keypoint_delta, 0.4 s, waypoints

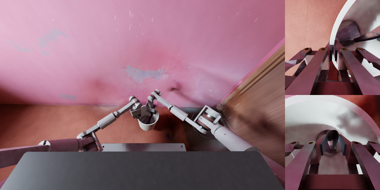R 84 862 481, 9 98 18, 91 -1 -42, 30. L -48 843 415, 8 100 2, 95 -8 31, 5. Base. Camera 1106, 0 77 64, 100 1 0

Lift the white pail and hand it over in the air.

R499498502483500508512501495 L502497502497501499506500502 B500500500
